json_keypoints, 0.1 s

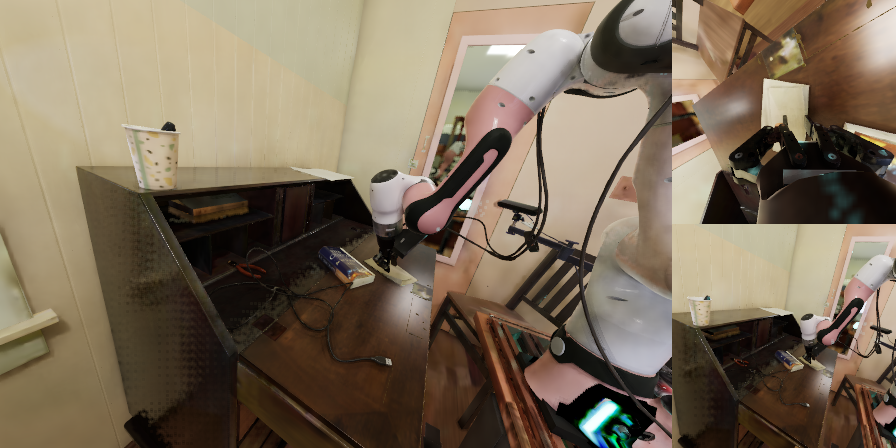R 413 -215 39, -21 -40 -89, 40 80 -45, 35. Camera 389 490 387, 32 -89 -32, -91 -38 17
{"arm": {"points": [437.7, -167.5, 146.0, 402.0, -236.9, 50.9, 423.9, -193.3, 26.4]}}

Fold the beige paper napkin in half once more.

{"arm": {"points": [435.0, -162.7, 141.7, 399.2, -232.1, 46.6, 421.1, -188.7, 22.3]}}
